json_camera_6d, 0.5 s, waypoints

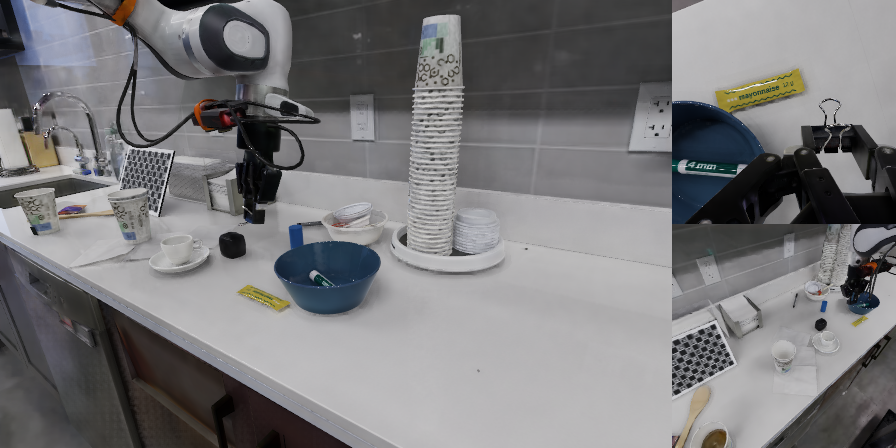R -148 -16 678, -10 98 19, -59 -21 78, 32. Camera 334, -5 -94 -34
{"arm": {"position": [-0.148, -0.016, 0.678], "rotation": [-0.800, 0.031, -0.599, -0.591, -0.214, 0.778], "gripper": 0.032}}

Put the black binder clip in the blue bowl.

{"arm": {"position": [-0.060, 0.020, 0.605], "rotation": [-0.835, 0.026, -0.549, -0.537, -0.258, 0.803], "gripper": 0.000}}
